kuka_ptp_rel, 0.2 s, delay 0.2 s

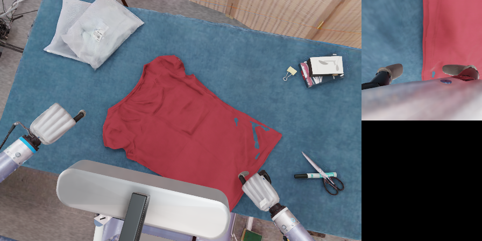R joints 27 -77 -11 -72 -113 73 -40, 311 -279 52, 34 -8 -94, 38 92 6, 65, tips -10 89 134, -19 146 143, -22 84 85, -39 81 76, -54 84 60. L joints -29 -48 14 -100 95 74 27, 340 357 179, 18 -1 -98, 77 -62 15, 87, tips 9 82 139, 18 159 141, 25 83 89, 39 87 72, 55 87 60. Camera 229 -31 1093, 21 5 -98, 23 -97 0

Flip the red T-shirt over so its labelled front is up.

R: PTP_REL {A1 -0.76, A2 -0.92, A3 -0.23, A4 0.99, A5 -0.33, A6 0.42, A7 -0.25}
R: GRIP(71.8)
R: SET_index({index_x 0.1, index_y 0.9, index_z 0.0})
L: PTP_REL {A1 1.18, A2 -0.31, A3 0.50, A4 3.13, A5 0.48, A6 1.47, A7 -2.64}
L: GRIP(104.3)
L: SET_thumb({thumb_x 0.3, thumb_y -2.1, thumb_z 1.2})
L: SET_index({index_x -0.5, index_y 2.3, index_z -0.6})
